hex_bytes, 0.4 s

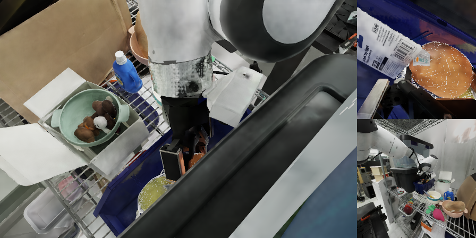R 22 441 114, 12 83 -55, -44 -45 -78, 71. Camera 546, -1 89 45, 100 1 0

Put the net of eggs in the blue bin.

8027FE8008037F180B002
